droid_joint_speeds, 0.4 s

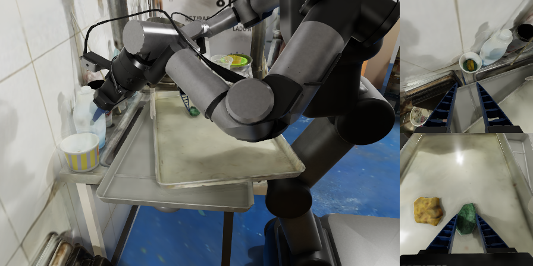R joints -47 -57 57 -61 62 -73 -20, 345 -201 207, -20 63 -75, 95 30 0, 42. L joints -39 41 -18 -106 -143 -77 -112, 533 185 367, 65 -17 -74, -26 -97 0, 43. Camera 190 879 748, 11 -85 -51, -99 -12 0

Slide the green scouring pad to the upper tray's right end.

[-0.06, 0.08, 0.01, 0.11, 0.00, -0.05, -0.04, 0.73, 0.00, 0.00, 0.00, 0.00, 0.00, 0.00, 0.00, 0.57]
